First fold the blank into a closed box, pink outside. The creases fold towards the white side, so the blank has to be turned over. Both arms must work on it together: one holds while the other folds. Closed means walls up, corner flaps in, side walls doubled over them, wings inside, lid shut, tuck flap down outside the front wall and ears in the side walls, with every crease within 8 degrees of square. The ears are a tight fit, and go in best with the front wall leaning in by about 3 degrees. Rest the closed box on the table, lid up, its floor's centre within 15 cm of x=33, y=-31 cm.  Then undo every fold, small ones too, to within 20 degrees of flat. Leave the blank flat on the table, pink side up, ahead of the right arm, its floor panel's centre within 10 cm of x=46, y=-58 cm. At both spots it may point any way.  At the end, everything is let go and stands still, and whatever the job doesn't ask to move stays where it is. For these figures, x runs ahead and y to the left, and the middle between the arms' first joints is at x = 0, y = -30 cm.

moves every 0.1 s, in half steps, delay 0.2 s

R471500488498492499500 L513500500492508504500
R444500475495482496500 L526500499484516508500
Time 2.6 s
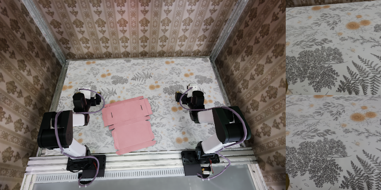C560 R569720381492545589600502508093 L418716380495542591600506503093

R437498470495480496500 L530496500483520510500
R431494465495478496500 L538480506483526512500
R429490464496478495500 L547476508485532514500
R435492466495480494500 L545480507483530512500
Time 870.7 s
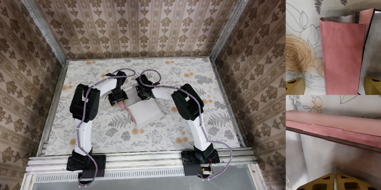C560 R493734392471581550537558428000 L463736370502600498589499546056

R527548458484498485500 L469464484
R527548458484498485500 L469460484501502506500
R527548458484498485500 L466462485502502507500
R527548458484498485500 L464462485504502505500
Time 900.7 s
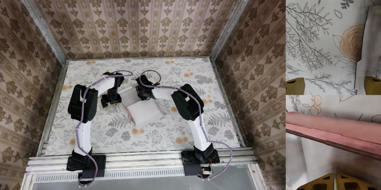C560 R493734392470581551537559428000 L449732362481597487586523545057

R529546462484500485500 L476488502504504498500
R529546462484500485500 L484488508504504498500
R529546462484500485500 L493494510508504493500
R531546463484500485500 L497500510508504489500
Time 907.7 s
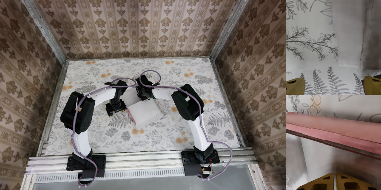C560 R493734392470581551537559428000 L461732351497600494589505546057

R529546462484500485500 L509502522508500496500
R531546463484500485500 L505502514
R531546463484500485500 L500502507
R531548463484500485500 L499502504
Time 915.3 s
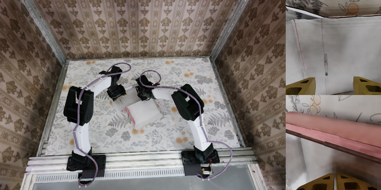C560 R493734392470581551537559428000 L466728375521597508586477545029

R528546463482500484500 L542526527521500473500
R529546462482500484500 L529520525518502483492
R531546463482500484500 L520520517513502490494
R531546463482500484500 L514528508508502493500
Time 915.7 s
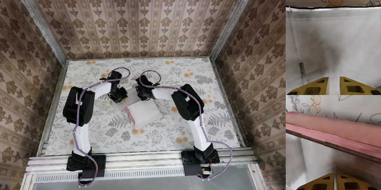C560 R493734392470581551537559428000 L473733378536592517581460544000

R531546463482500484500 L512534501
R529546462482498484500 L510534497
R529546462482498484500 L508532493
R529546462482498484500 L504540485
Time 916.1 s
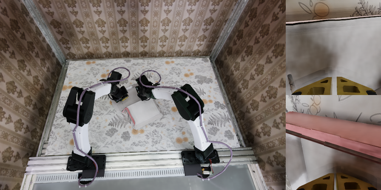C560 R493734392470581551537559428000 L474733380538590521580457542000

R529546462482500484500 L500548477
R529546462482500484500 L498552473
R529546462482500484500 L499542482
R528546463482498484500 L497542480
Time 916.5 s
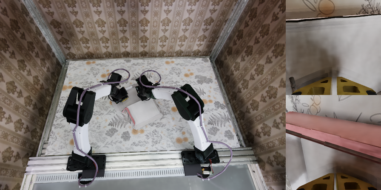C560 R493734392470581551537559428000 L473735378539590521580456542000

R531546463482500484500 L494546475
R528546463482500484500 L492550471
R529546462482500484500 L491554468493502502500
R529546462482498484500 L489560464490502503500
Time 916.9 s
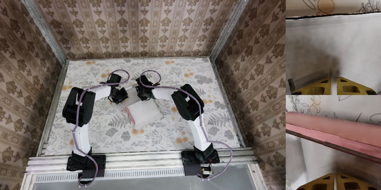C560 R493734392470581551537559428000 L474735378540589523579454540000

R529546465482500484500 L488560463489500504500
R529546462482500484500 L488560463489502504500
R528546463482498484500 L488560463486502505500
R528546463482498484500 L488560463486502505500
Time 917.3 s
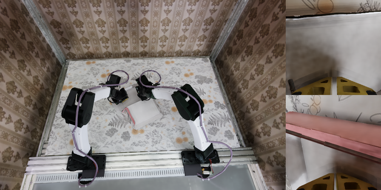C560 R493734392470581551537559428000 L474735378541587525578452539000

R529546462482500484500 L488560463485502506500
R529546462482500484500 L489560464485502506500
R529546462482500484500 L488560463485502506500
R531546463482500484500 L488560463485502506500
R529546465482500484500 L488560463485502506500
R529546465482500484500 L488560463485502506500
R528546463482498484500 L488560463485502506500
R528546463482498484500 L482562461485500506500
R529546462482498484500 L474564458485502506500
R528546463482500484500 L468566453485502506500
R528546463482500484500 L461568448486502509500
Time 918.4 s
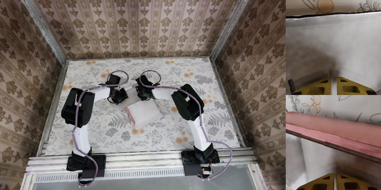C560 R493734392470581551537559428000 L474735378543587525577450539000

R521532473487500488500 L466568449484502511500
R513518482492500491500 L469566449483504512500
R504504491495500496500 L469566449482502514500
R497488500500500500500 L469566449482502514500
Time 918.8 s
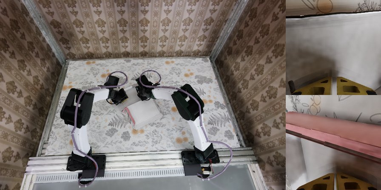C560 R493734392470581551537559428000 L474735378545585527576447538000

R498460499 L469566449481502516500
R498430499 L469566449481502516500
R498418499 L469566449481502516500
R501418506505486496500 L469566449479502514500
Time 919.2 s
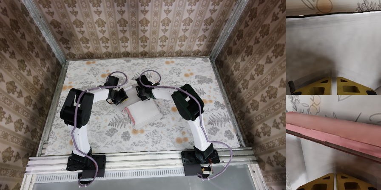C560 R493734391471582550538558428000 L474735378546585528576447537000

R501416516512472494500 L469566449481502516500
R501414526517460490500 L469566449481502516500
R500412533520452490500 L469566449481502516500
R499410537522448491500 L469566449481502516500
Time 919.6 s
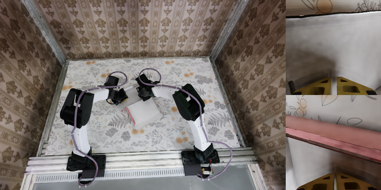C560 R496734388476587543546549426000 L474735378546585528576447537000

R494408538523444492500 L469566449479502514500
R488408539523442492500 L469566449479502514500
R488410539523440492500 L469566449481502516500
R488414539524440491500 L469566449481502516500
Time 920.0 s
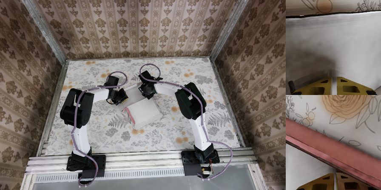C560 R502733389477590536568541439000 L474735378546585528576447537000

R492422537523442490500 L469566449481502516500
R496430535521442488500 L469566449481502516500
R496436535521442488500 L469566449479502514500
R497444533520442487500 L469566449479502514500
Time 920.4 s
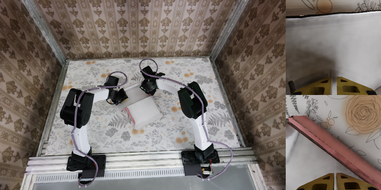C560 R504728391476592533584536459000 L474735378546585528576447537000

R497450533518442486500 L469566449481502516500
R499456532516442485500 L469566449481502516500
R499458532516442485500 L469566449481502516500
R501458531515442486500 L469566449481502516500
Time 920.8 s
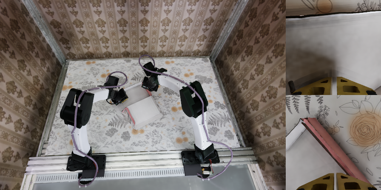C560 R508725392479593529595527482000 L474735378546585528576447537000

R503456532515442486500 L469566449481502516500
R503458532517442488500 L469566449479502514500
R503458530517444488500 L469566449479502514500
R497462528516456492500 L469566449481502516500
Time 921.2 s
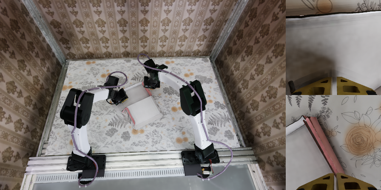C560 R511724394482595525598517506000 L474735378546585528576447537000

R488466523516456492500 L469566449481502516500
R483472520517454490500 L469566449481502516500
R478474519518452489500 L469566449481502516500
R474476518518452489500 L469566449479502514500
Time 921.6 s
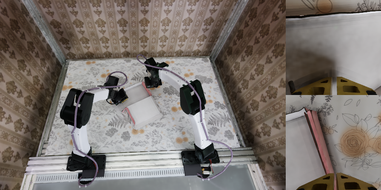C560 R514724393485597521596510526000 L474735378546585528576447537000

R473472522520458490500 L469566449481502516500
R470468523518470496500 L469566449481502516500
R472466524517480500500 L469566449481502516500
R473464525518486503500 L469566449481502516500
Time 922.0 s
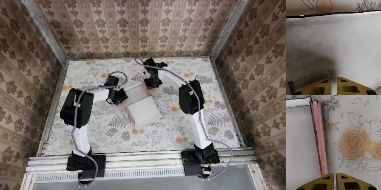C560 R514725393488597519591503542000 L474735378546584528576447537000

R477464528518490506500 L469566449479502514500
R474464528518490506500 L469566449481502516500
R474464528517492508500 L469566449481502516500
R476466525515494506500 L469566449479502514500
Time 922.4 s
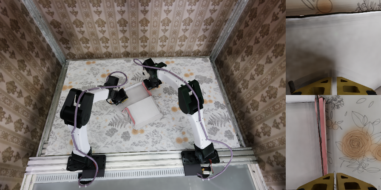C560 R514725393489598519590502544000 L474735378546584528576447537000

R480472520512496507500 L469566449481502516500
R488484513509498504500 L469566449481502516500
R492488511508500503500 L469566449481502516500
R496488509505500504500 L469566449481502516500
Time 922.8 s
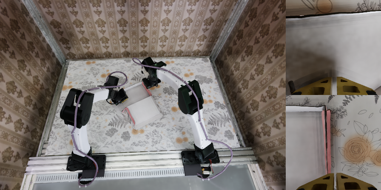C560 R512723395487597522588501547000 L474735378546584528576447537000

R498490506 L469566449479502514500
R499492504 L469566449479502514500
R500492503 L469566449481502516500
R499492502 L469566449481502516500
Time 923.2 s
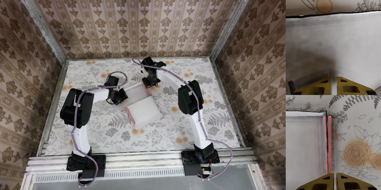C560 R511722395486596524588501548000 L474735378546584528576447537000

R500492500 L469566449481502516500
R500492500 L469566449479502514500
R500494500 L469566449481502516500
R500494500 L469566449481502516500
R500494500 L469566449479502514500
R500494500 L469566449479502514500
R500494500 L469566449481502516500
R500494500 L469566449481502516500
R500494500 L469566449479502514500
R500494500 L469566449479502514500
R500494500 L469566449481502516500
R500494500 L469566449481502516500
R492510501 L469566449479502514500
R486522499 L469566449479502514500
R482532501 L469566449479502514500
R486532499 L469566449481502516500
R489532494 L469566449481502516500
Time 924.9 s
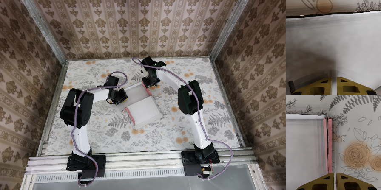C560 R511722396485595526588501548000 L474735378546584528576447537000

R493542492 L469566449479502514500
R497550490495502496500 L469566449479502514500
R498556489495502496500 L469566449479502514500
R500562483494502495500 L469566449481502516500
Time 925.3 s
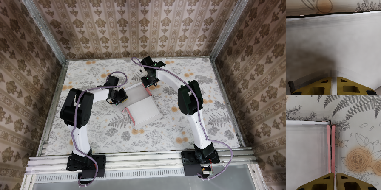C560 R509721397484595527588501548000 L474735378546584528576447537000

R500560483492502494500 L469566449481502516500
R501556486494502495500 L469566449481502516500
R501556486494502495500 L469566449479502514500
R504558485494502495500 L469566449479502514500
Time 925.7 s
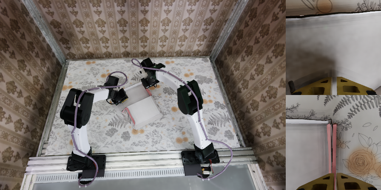C560 R509724397483595527587501549000 L474735378546584528576447537000

R505554484492502494500 L469566449479502514500
R504548485494502495500 L469566449481502516500
R502544487494502495500 L469566449481502516500
R504546485492502494500 L469566449479502514500
